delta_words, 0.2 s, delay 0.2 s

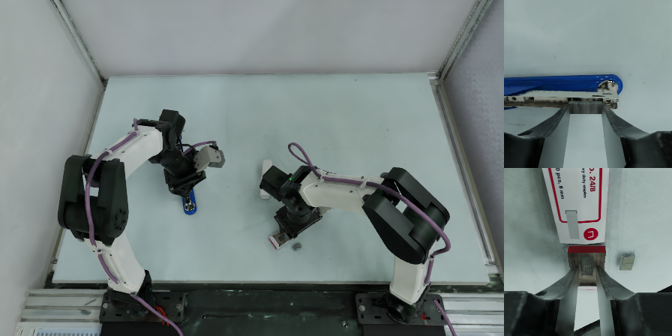R 56 942 360, 6 100 6, 54 2 -84, 20. L -216 906 479, 32 95 -1, 26 -10 -96, 34. Camera 961, -3 86 51, 100 4 0

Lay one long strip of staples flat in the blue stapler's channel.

R right 0 tipaway 0 close 1 L down 5 near 4 tipaway 0 close 5
